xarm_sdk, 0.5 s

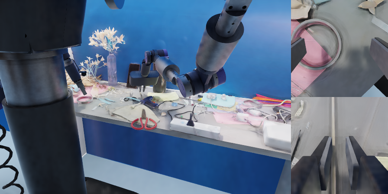R 663 10 31, 56 33 -76, 50 -87 -1, 14. L 413 246 80, 24 -25 -94, -73 -68 -1, 70. Camera -386 -418 426, 87 33 -36, 36 -93 0
right.set_servo_cartesian([663.5, 9.6, 30.8, -179.4, -40.4, 29.6])
right.set_gripper_position(135)
left.set_servo_cartesian([413.1, 246.1, 80.4, -179.5, -20.3, -47.1])
left.set_gripper_position(660)

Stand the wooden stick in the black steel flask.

right.set_servo_cartesian([642.4, -4.7, 35.3, -180.0, -33.4, 30.8])
right.set_gripper_position(184)
left.set_servo_cartesian([413.4, 246.2, 80.5, -179.4, -20.3, -47.1])
left.set_gripper_position(661)
